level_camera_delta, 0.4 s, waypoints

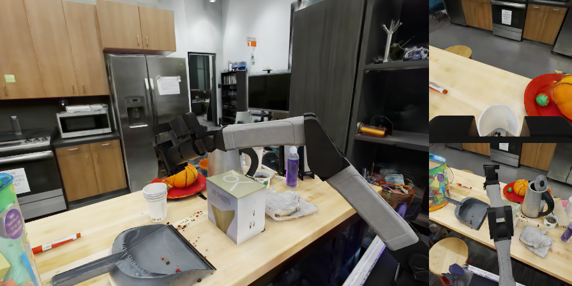R -180 281 621, -77 42 48, 53 1 85, 15. Camera 449, -1 27 96, 100 4 0

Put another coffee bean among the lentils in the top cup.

R564582457476563485502
